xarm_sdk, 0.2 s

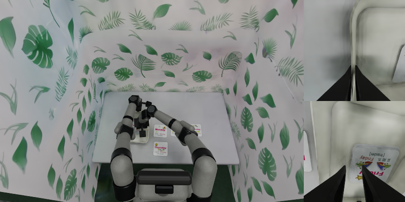R 437 132 43, 0 7 -100, -12 99 7, 29. L 590 166 30, -5 0 -100, -100 7 5, 5. Camera -107 26 1242, 54 2 -84, 1 -100 -2
right.set_servo_cartesian([436.9, 131.5, 43.3, 176.2, 0.3, -173.2])
right.set_gripper_position(278)
left.set_servo_cartesian([589.9, 166.1, 29.7, 177.3, -0.3, -94.2])
left.set_gripper_position(50)

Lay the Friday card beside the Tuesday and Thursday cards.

right.set_servo_cartesian([434.9, 128.9, 40.2, 176.5, 0.0, -172.7])
right.set_gripper_position(273)
left.set_servo_cartesian([588.9, 168.3, 28.7, 177.2, -0.5, -93.9])
left.set_gripper_position(0)
